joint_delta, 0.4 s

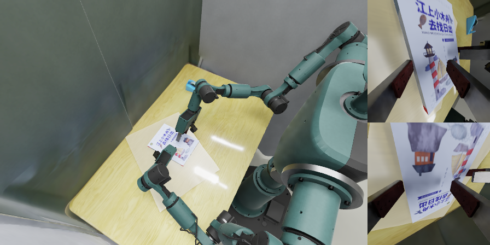R joints -65 130 -122 63 0 -85 45, 459 70 67, 7 45 -89, 0 89 45, 65. L joints -103 -96 104 -104 -37 94 -20, 457 183 64, 14 -69 -71, -15 -73 67, 46. Camera 210 464 967, 27 -44 -86, -86 -51 0

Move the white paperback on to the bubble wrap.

R495509498482500528504497 L508513479502472495527499
